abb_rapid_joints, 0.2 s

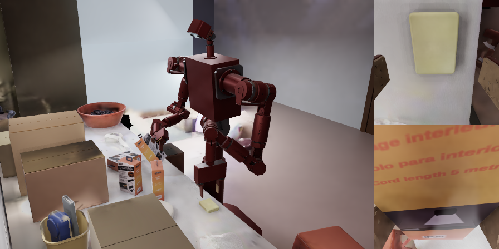R joints 104 -78 -115 -85 86 46 -37, 346 -27 121, 36 90 -25, 64 -44 -64, 52. L joints 73 84 -69 -122 -12 129 63, 257 401 82, 0 0 -100, -100 1 0, 74. Base. Head 0 60. Camera 926 1548 889, -41 -85 -34, -90 44 0
T_ROB_R: MoveAbsJ [104.0,-77.9,-115.3,-85.2,86.0,45.7,-37.4], vmax, fine, tool0;
T_ROB_R: g_MoveTo 52.2;
T_ROB_L: MoveAbsJ [73.4,84.3,-68.8,-121.5,-11.6,129.3,63.0], vmax, fine, tool0;
T_ROB_L: g_MoveTo 74.0;
Set_base [0.0,0.0,0.0];
Set_head [0.0,59.9];

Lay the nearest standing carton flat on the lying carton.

T_ROB_R: MoveAbsJ [103.3,-77.6,-113.8,-85.0,87.1,45.7,-34.8], vmax, fine, tool0;
T_ROB_R: g_MoveTo 41.0;
Set_head [0.0,59.8];
